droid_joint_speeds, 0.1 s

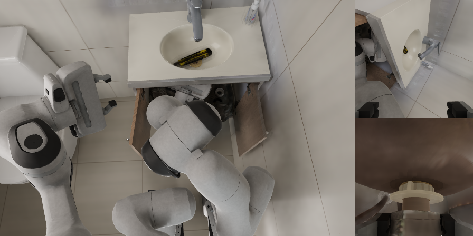R joints 55 38 -26 -133 -119 81 -140, 564 -28 320, 80 -37 47, -43 -90 3, 47. L joints 8 -51 31 -145 -47 100 25, 312 238 639, 51 -79 -34, 52 -3 85, 68. Camera 29 56 1199, 33 0 -94, -5 -100 -2

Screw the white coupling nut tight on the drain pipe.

[0.01, 0.03, -0.06, -0.07, -0.20, -0.08, 0.16, 0.98, 0.00, 0.00, 0.00, 0.00, 0.00, 0.00, 0.00, 0.10]
